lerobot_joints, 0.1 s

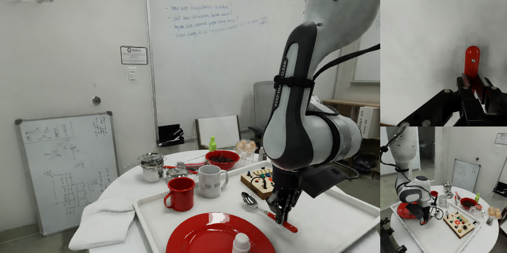R joints 8 44 2 -139 24 184 -17, 431 40 39, 2 0 -100, -5 100 -1, 14. Camera 128 485 429, 85 -46 -24, -48 -88 -2
{"j1.pos": 8.0, "j2.pos": 44.1, "j3.pos": 1.9, "j4.pos": -138.5, "j5.pos": 23.8, "j6.pos": 184.2, "j7.pos": -17.2, "grip.pos": 16}

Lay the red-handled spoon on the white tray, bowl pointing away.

{"j1.pos": 6.1, "j2.pos": 47.5, "j3.pos": 3.8, "j4.pos": -136.7, "j5.pos": 24.5, "j6.pos": 187.3, "j7.pos": -16.1, "grip.pos": 0}
